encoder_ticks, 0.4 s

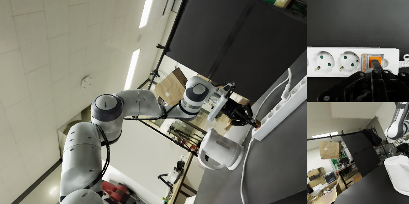R joints 3 48 -7 -90 4 125 -12, 630 -42 52, -24 -3 -97, -12 99 0, 0. Camera -61 -564 337, 69 71 17, 46 -24 -85
2079,2598,1972,1026,2091,3472,1908,0

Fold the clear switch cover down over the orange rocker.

2057,2548,1965,1024,2082,3420,1883,0
